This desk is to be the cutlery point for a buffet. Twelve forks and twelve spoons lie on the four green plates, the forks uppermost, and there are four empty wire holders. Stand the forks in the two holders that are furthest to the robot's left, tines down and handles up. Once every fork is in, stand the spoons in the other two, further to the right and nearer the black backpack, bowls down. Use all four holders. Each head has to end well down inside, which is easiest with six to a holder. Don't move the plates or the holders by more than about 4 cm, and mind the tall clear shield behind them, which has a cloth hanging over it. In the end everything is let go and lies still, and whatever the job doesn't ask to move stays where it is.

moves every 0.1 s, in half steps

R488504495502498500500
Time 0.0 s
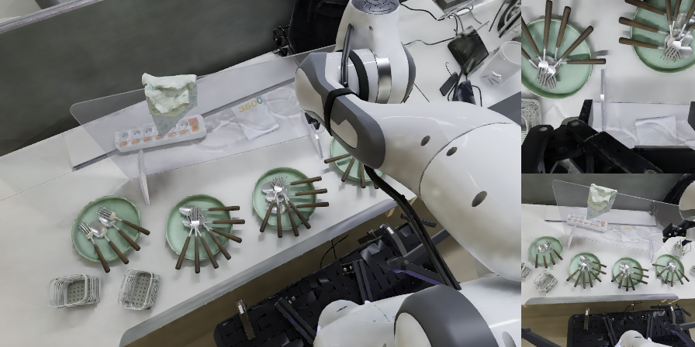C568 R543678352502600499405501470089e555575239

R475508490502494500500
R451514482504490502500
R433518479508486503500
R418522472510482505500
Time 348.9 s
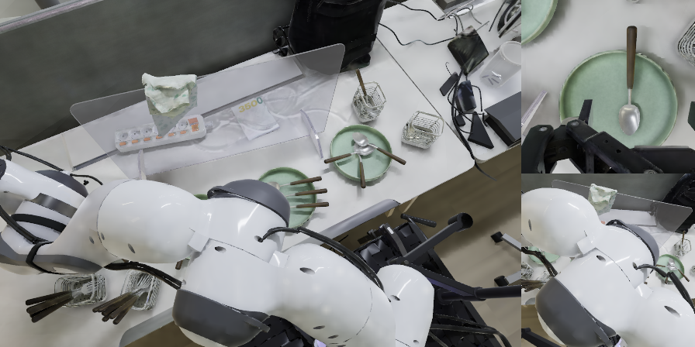C568 R388719291508599493433500426089e491612261

R489510507
R494506506
hold
hold
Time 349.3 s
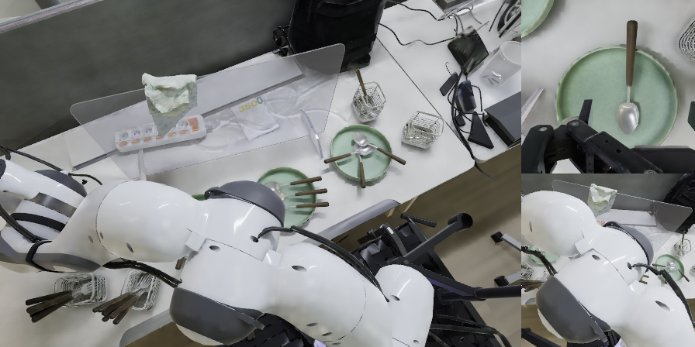C568 R387721292508599492434500425089e489615261

R504496500
R504496500
R504498498
R504498498
R504498498
R504496498
R504498498
R504498498
R504498498
R504498498
R504498498
R504498498
R504498498
R504498498
R504498498
R504498498
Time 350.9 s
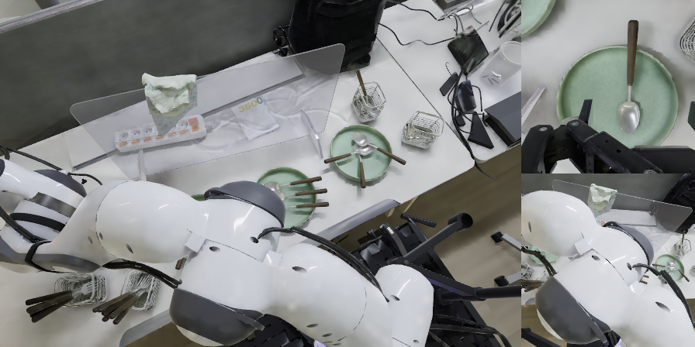C568 R387720292508599493434500425089e489614261

hold
hold
hold
hold
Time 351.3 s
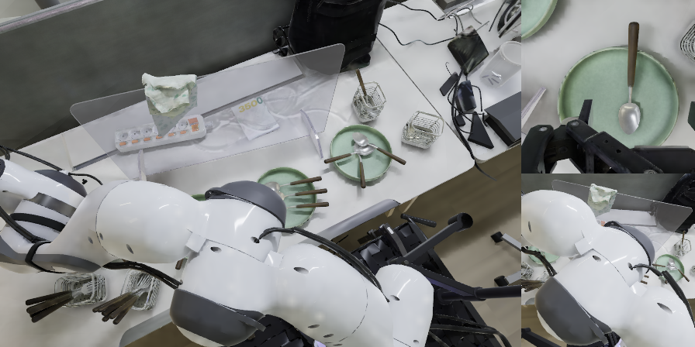C568 R387720292508599493434500425089e490614261

hold
R507516488500500500460
R516530479500498500460
R525546468500498502460
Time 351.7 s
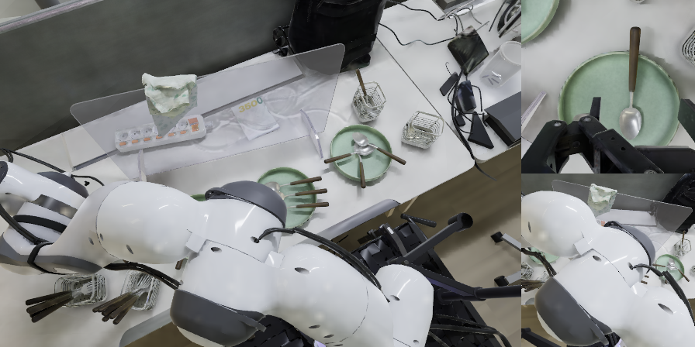C568 R389722291510599493434501425070e490613261

R527556462502498502461
R531560458502498504472
R531560458502498504482
R531560460502498504492
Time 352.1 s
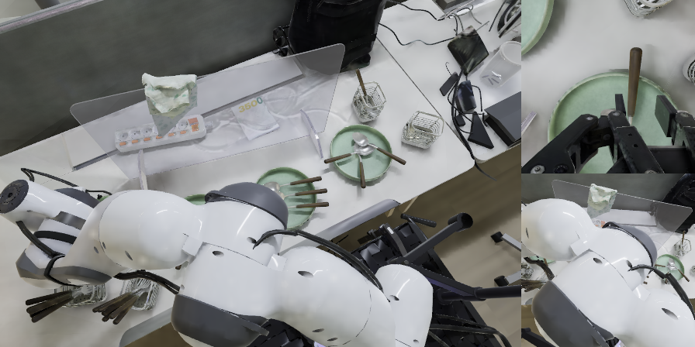C568 R394732285510599493436500423036e491612260

R529560462
R523560468
R516556473
R509546481
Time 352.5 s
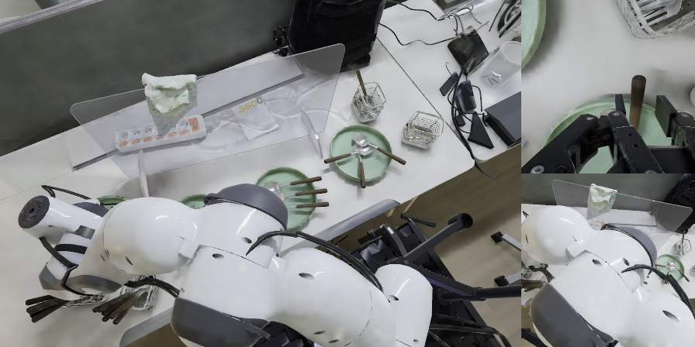C568 R399741280510599492437500423036e491612259

R501542486
R495536492
R490534495
R486534497
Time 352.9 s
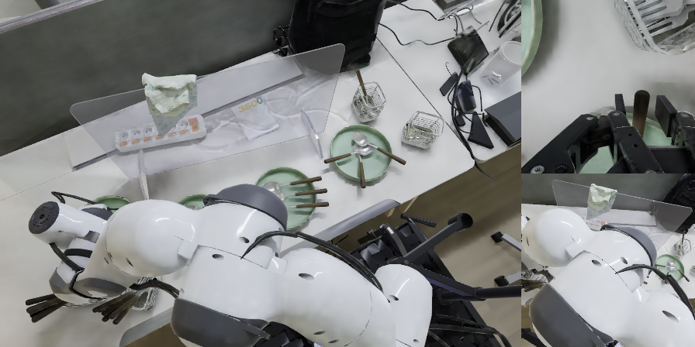C568 R401744279510599492437500423036e490612259

R484532497
R482534499
R482534499
R480534500
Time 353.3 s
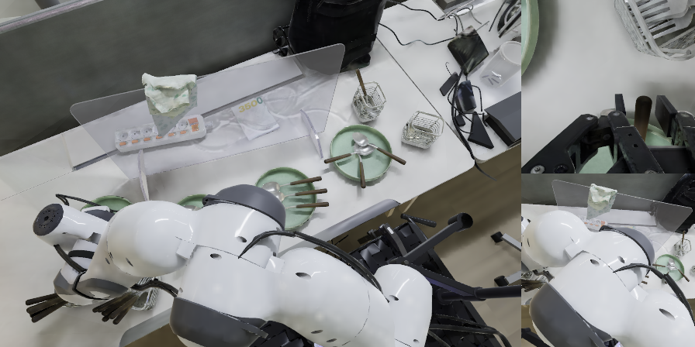C568 R402747278509599492436500423036e490613259

R480530500
R480524502
R480520502
R478516502
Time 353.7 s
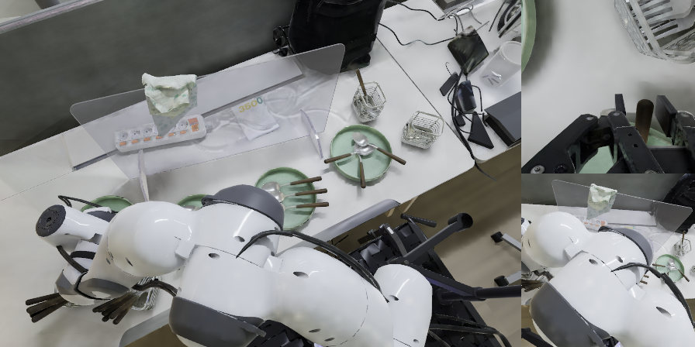C568 R402749278509599492436500423036e489613259

R478516502
R480514502
R484512503
R488506503
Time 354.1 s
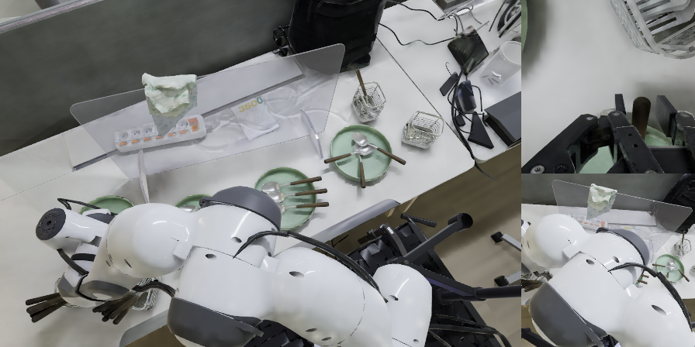C568 R400750278508599493436500423036e489615259

R492502503
R496498504
hold
hold
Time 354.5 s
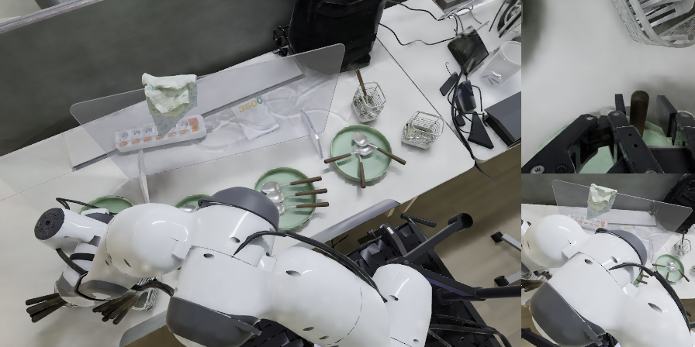C568 R399751279507600494436500423036e488616259

R504498498
R504498498
R504498498
R504500498
R504498498
R504498498
R504500498
R504500498
R504498498
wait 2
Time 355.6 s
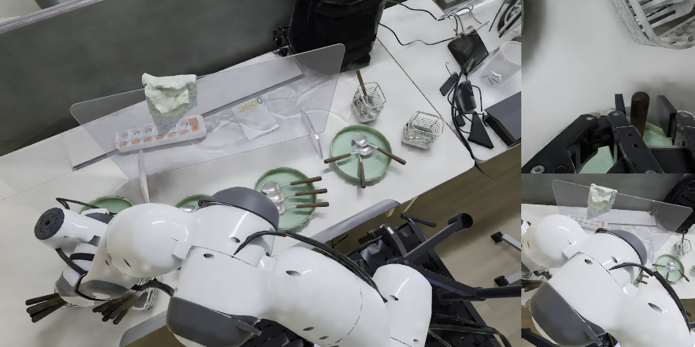C568 R399751279508599494436500423036e488616259

R502498500500498500464
R502498500500498500464
R502498500500498500467
R502498500500498500478
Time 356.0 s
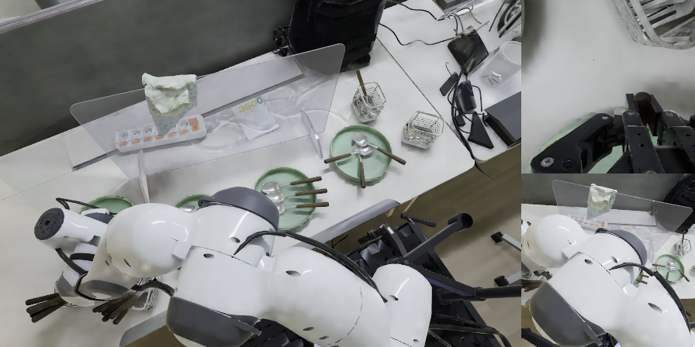C568 R399751279508599494436500423015e488616259

R502498500500500500485
R502498498500500500485
R502498498500500500485
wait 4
R502490500
R502482500
R502466500
R504454500
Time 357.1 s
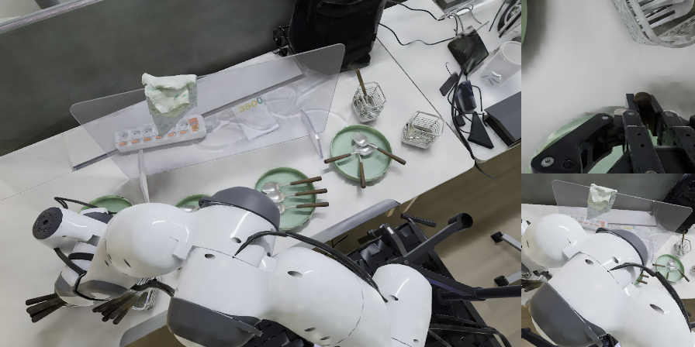C568 R399750279508599494436500423015e488615259

R516438505498506498490
R527428508496510498490
R560422525492524495490
R587418537488538493490
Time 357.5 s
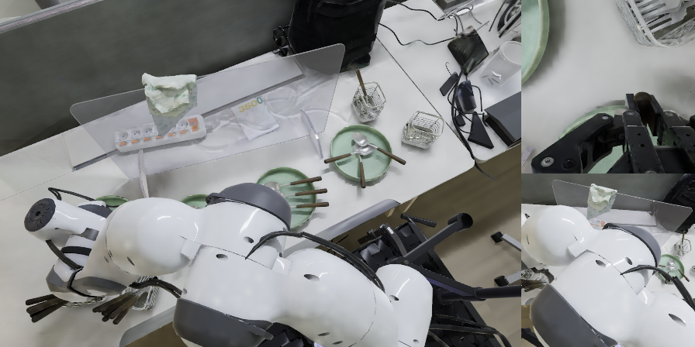C568 R403740281510599493432501426015e493609259

R601428542486544493490
R603440540486546493490
R596454533488544493490
R592462529488542495490
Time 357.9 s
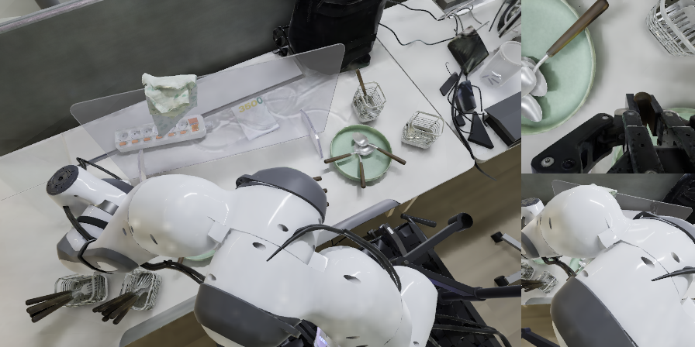C568 R417731289512598485419501442015e502600261

R586466527488542495490
R582466526488540495490
R582466530488542497490
R582464532488542497490
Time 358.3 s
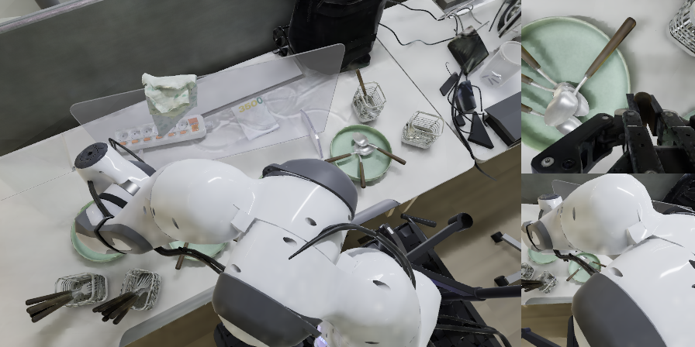C568 R430727295512597477409501457015e508595262

R580466530488542499490
R580464532488542499490
R578464532488542499490
R574464532488542499490
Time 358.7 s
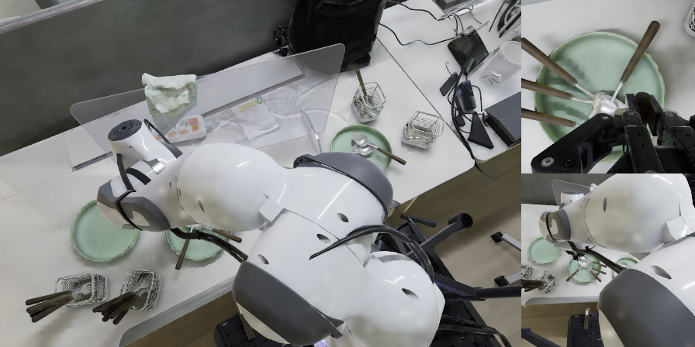C568 R441724300510595471404502473015e514591262

R574462532488542501490
R574462532488542501490
R572462532490542503490
R572462533490542503490
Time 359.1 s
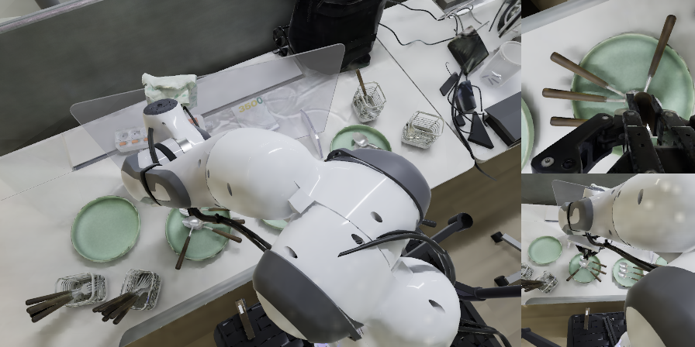C568 R453720306505593464400502491015e521588262

R572462533490542503490
R570462533488542503490
R570462535488542505490
R569462539488542505490
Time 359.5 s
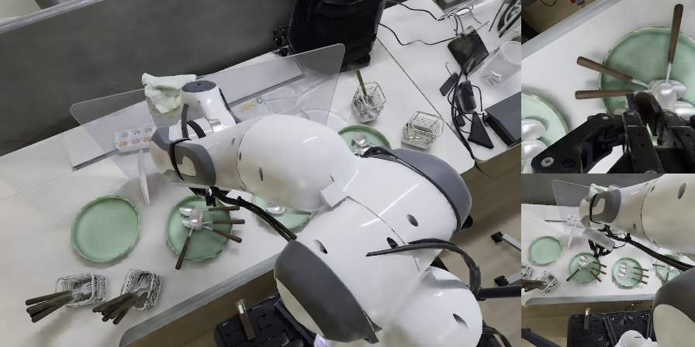C568 R466715311498591459400502510015e528585262

R567462539490542505490
R567462541490542505490
R567460541489542507490
R565460541489542507490
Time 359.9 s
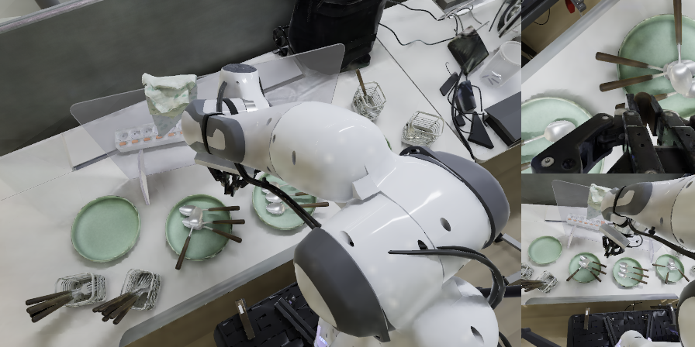C568 R480711318487588455405502530015e534583261

R565460545489542507490
R565462547489542509490
R563462547489542509490
R564464551489542509490
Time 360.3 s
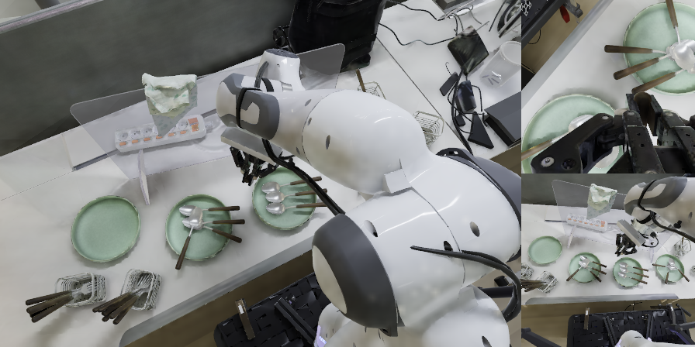C568 R492706324476585453412502547015e539581261

R564464553491542509490
R564464555491542509490
R562462557491542509490
R562462561491542511490
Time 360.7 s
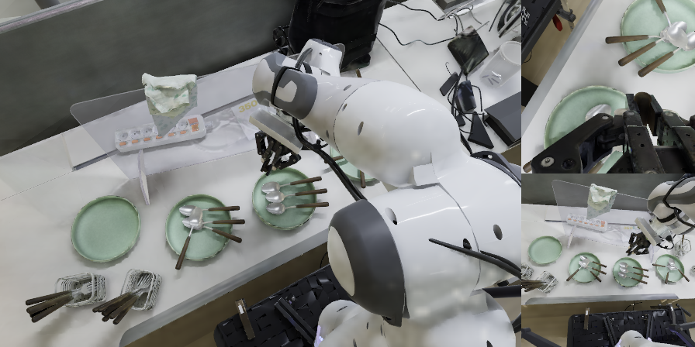C568 R504702330465582454422501563015e544581262

R561460567491542511490
R563462571491542511490
R565462575491540511490
R564466579491540511490
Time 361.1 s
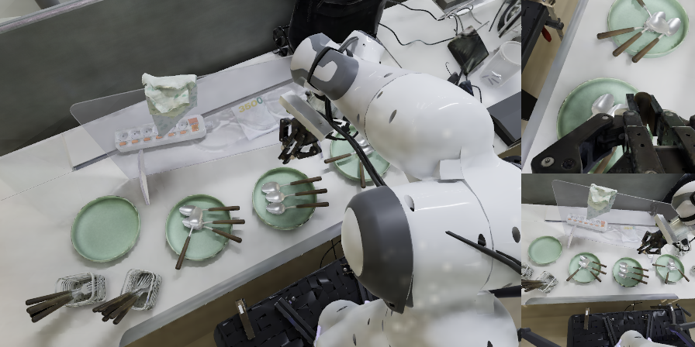C568 R513698336454578458433501575015e547581263

R564472583493540512490
R566476587493538512490
R566480587491538511490
R567482591491538513490
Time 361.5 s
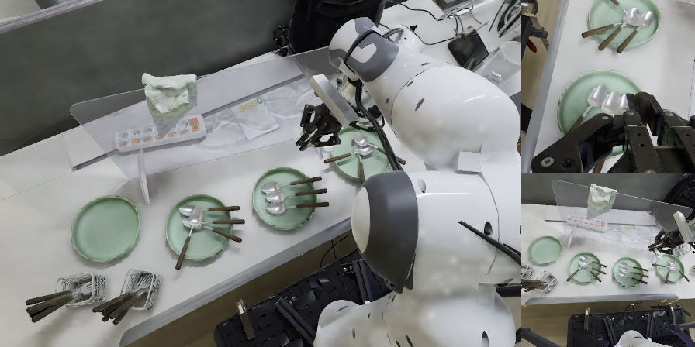C568 R524693344442574465448500585015e551581265

R567484593491536513490
R569486595493536514490
R571488598493536514490
R571488600493534514490
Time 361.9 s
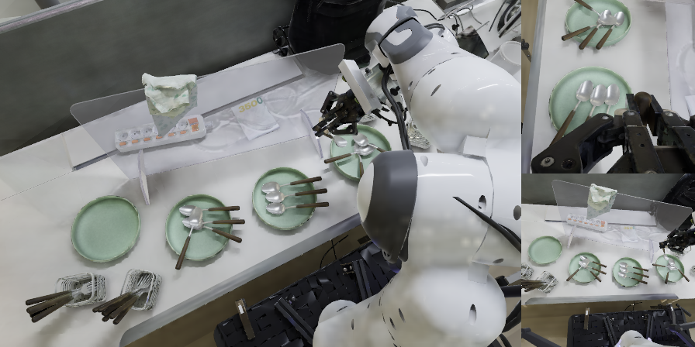C568 R535690353432568474464499593015e553584270

R571490600493534514490
R573492602493532514490
R572494604495532514490
R572494604495532514490
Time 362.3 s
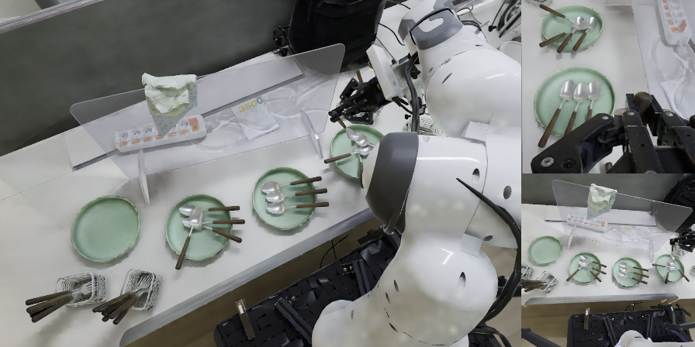C568 R546687364423562485481499598015e557588277

R572496604495530514490
R572496604497530514490
R574498606497528516490
R574500606497528516490
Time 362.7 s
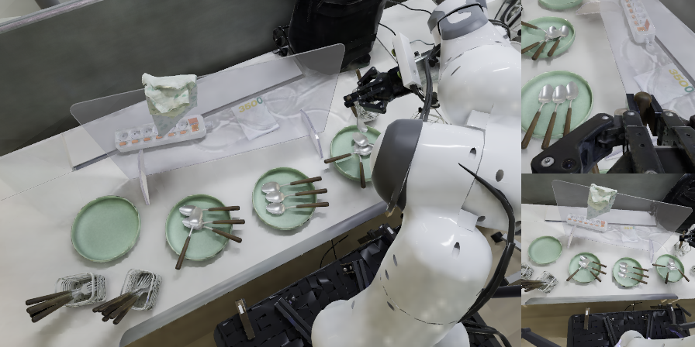C568 R556685375417556497496499600015e561593284

R574502608497528516490
R572506608499526516490
R570506608499526516490
R568508609499524516490
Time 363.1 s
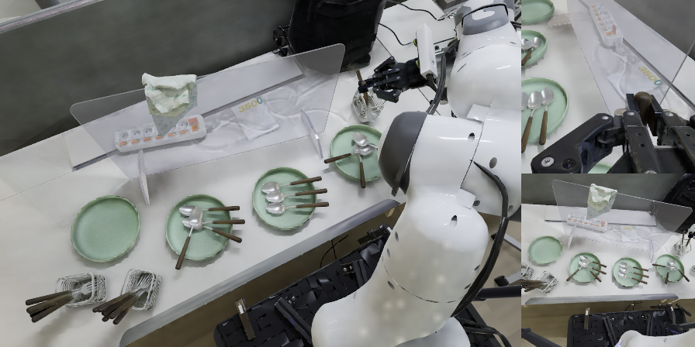C568 R566685386413549509510499600015e567599290

R566508609501524516490
R564508611501524518490
R564510611501524518490
R562510611503522518490
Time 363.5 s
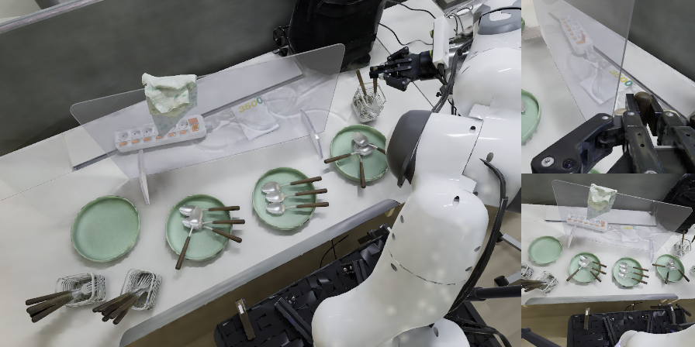C568 R575684399412542521522500597015e573607295

R558512609503522518490
R548514604503520516490
R541516595503516514490
R534516585503514512490
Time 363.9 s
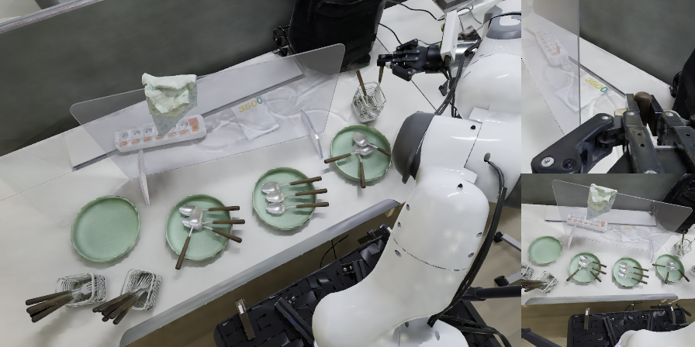C568 R581685409411536529531500595015e578614299

R528514574501512510490
R521514568501510508490
R515514561502510506490
R512514557502510504490
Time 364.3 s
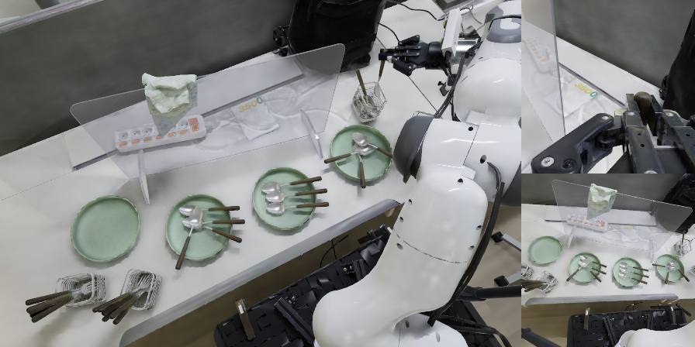C568 R583686415411532532534501594015e581620302

R510514553502510504490
R510512549502508504490
R507514545502508504490
R503514542502508504490
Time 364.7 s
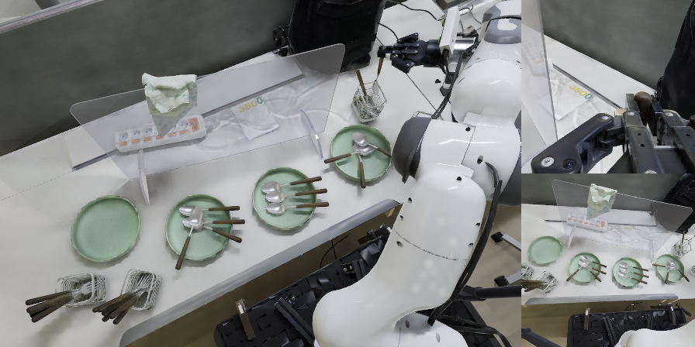C568 R583686418411531534536500593015e581623302

R501514540502508504490
R503514536500506502490
R506512533500506502490
R510510531500506502490
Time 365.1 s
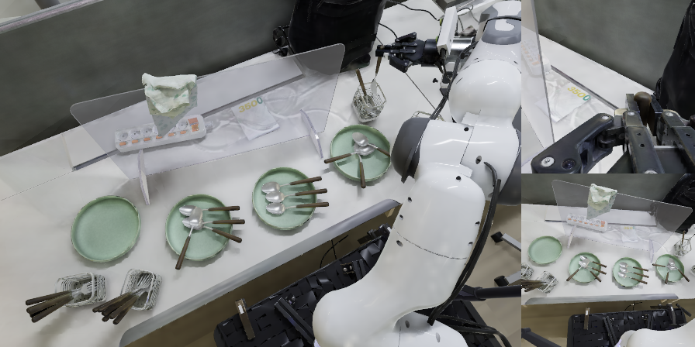C568 R582687419411530534536500593015e581623303

R510510529500506502490
R510510529500506502490
R510510529500506502490
R508510525
